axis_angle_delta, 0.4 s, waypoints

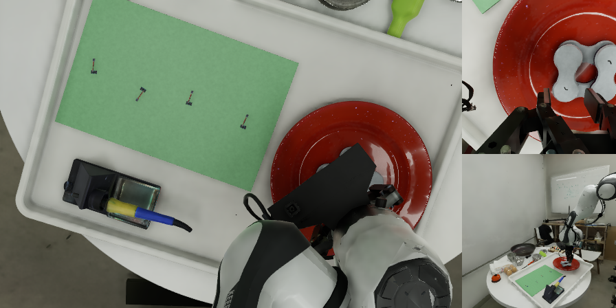R 531 -183 58, 0 0 -100, 62 -79 0, 44. Camera 725 -34 855, -15 2 -99, 2 -100 -3

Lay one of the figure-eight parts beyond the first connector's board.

position: 0.2 0.0 -2.4; rotation: -0.09 -0.40 -0.91 0.5; gripper: 4.5
